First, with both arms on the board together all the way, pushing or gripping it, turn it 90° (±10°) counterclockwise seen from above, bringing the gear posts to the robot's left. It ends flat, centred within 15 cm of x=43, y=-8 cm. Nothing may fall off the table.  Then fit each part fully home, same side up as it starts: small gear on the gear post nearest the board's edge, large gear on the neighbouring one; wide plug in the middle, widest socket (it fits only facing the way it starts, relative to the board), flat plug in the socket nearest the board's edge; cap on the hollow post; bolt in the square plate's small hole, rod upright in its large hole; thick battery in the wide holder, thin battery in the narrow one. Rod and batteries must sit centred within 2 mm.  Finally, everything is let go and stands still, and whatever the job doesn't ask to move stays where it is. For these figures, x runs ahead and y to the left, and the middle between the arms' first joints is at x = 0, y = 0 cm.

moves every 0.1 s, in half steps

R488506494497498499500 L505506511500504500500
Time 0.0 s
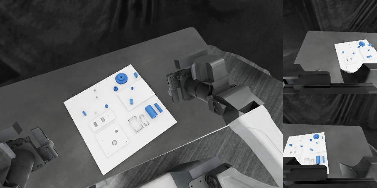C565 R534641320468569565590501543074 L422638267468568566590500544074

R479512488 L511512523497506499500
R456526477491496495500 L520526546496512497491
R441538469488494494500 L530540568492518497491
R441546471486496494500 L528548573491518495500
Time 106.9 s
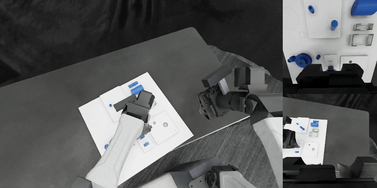C565 R560651305468583545581500558060 L500683286495599511585499552017

hold
L500500500
L500502500
L500504500
L500508500
L498510501
L497512499
L500510500
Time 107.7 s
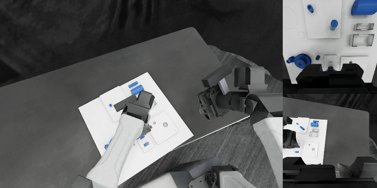C565 R560651305468583545581500558060 L500684286495599511585499552017

L500508500
L500506500
L499506498
L499506498
L500506500
L498506501
L498506501
L497506504
L497508504
L497508504
L497508504
L497508504
L497508504
L497508504
L497506504
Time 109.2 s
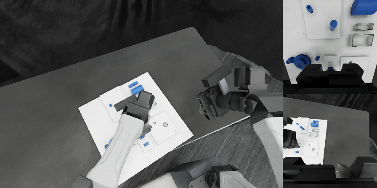C565 R560651305468583545581500558060 L500685286495599512586498551017

L497506504
L497506504
L497506504
L497506504
L497506504
L495506504
L495506504
L494506505
L494504505
L495504504
L495498504
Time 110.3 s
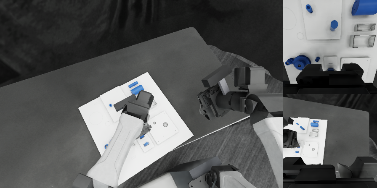C565 R560651305468583545581500558060 L500686287495599511586499552017

L495498504
L495498504
L495498504
L495496504
L495496504
L495496504
L495496504
L495498504
L495498504
L495498504504500503490
L497498504507500505490
L499498503516498510490
L498500501523498516490
L496500502530498521490
L496500502532498525490
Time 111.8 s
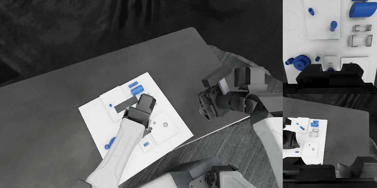C565 R560651305468583545581500558060 L500686286491598519586498551017

L498500501534496524490
L498500501533496522490
L497502499529496519490
L497502499528496516490
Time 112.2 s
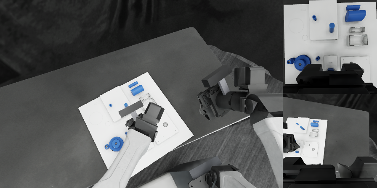C565 R560651305468583545581500558060 L500686286482593532587500550017

L496502497525494515490
L498504496523494511490
L498504496518494509490
L497506495514494506490
